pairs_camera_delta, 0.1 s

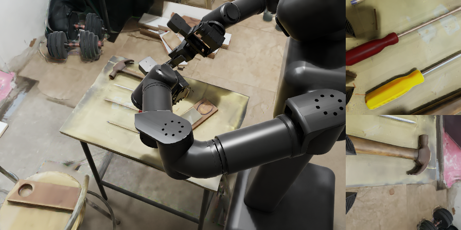R -14 -206 1278, -58 25 78, 38 -76 53, 49. L -44 -16 1195, -17 38 91, 76 -54 37, 64. Camera 1023, 0 -57 -82

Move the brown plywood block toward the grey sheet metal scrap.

R: position x=+0 y=+0 z=+0 grip=+1 | L: position x=+11 y=+0 z=+0 rotation rx=-0.5 ry=+5.5 rz=+7.3 grip=+6
